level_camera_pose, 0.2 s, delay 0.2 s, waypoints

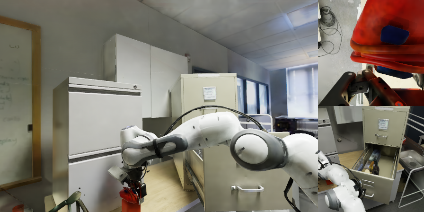R -110 412 743, 10 99 14, -63 -5 77, 58. Camera 531, 0 -3 100, 100 2 0
R473603436510599514437495577058

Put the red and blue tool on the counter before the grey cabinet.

R471609437513598515436497577017
